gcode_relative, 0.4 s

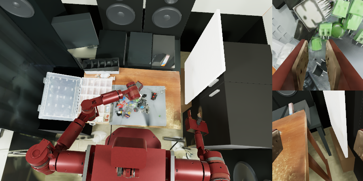R 336 -413 108, 93 0 -37, -12 -94 -32, 74. L 474 -1 26, 11 -12 -99, -80 58 -16, 16. Camera 69 -12 1311, 32 1 -95, 7 -100 1

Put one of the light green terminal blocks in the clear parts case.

T2 G91 G1 X0.0 Y-0.1 Z-4.5 A0.0 B0.0 C0.0 S15.3
